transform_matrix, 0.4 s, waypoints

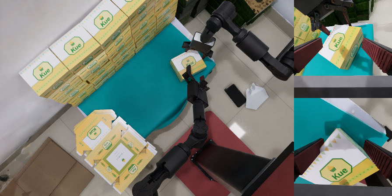R 475 -295 41, 0 0 -100, -90 -43 0, 86. L 406 -211 113, 50 -62 -61, -86 -25 -45, 86. Camera 378 154 1204, 9 -9 -99, -70 -72 0
right matrix: 0.434 -0.901 -0.003 0.475 -0.901 -0.434 -0.002 -0.295 0.000 0.004 -1.000 0.041; gripper: 0.086
left matrix: -0.128 -0.858 0.497 0.406 -0.747 -0.246 -0.618 -0.211 0.652 -0.450 -0.610 0.113; gripper: 0.086

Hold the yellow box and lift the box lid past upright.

right matrix: 0.434 -0.901 -0.002 0.475 -0.901 -0.434 -0.001 -0.295 -0.001 0.002 -1.000 0.041
left matrix: -0.091 -0.847 0.524 0.426 -0.758 -0.283 -0.588 -0.209 0.646 -0.451 -0.616 0.097
